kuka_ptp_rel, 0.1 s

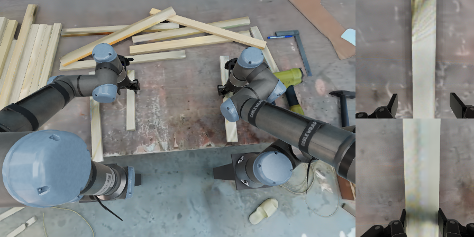R joints -59 -83 -139 -47 90 35, 358 -292 57, 0 0 -100, -7 -100 0, 47. L joints -92 -95 -128 -48 90 -3, 418 205 57, 0 0 -100, 0 -100 0, 79. Camera -3 -24 895, 30 -1 -95, -8 -100 -1

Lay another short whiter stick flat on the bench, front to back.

R: PTP_REL {A1 -0.06, A2 -0.58, A3 0.31, A4 0.17, A5 -0.03, A6 -0.27}
R: GRIP(7.1)
L: GRIP(79.6)
